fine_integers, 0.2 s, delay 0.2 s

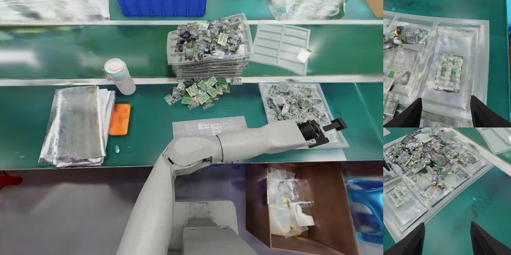R 517 -746 180, 54 62 -57, 76 -65 0, 48. L 486 -505 75, 14 -75 -65, -98 -21 3, 51. Camera 294 72 715, 35 -3 -94, -3 -100 2
51722,-74557,17958,-22609,-10351,-11824,4845,48562,-50510,7490,19066,-15162,8522,5125

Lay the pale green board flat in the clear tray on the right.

51721,-74558,17957,-22610,-10349,-11823,4956,48941,-48241,10261,18974,-15254,8745,5145
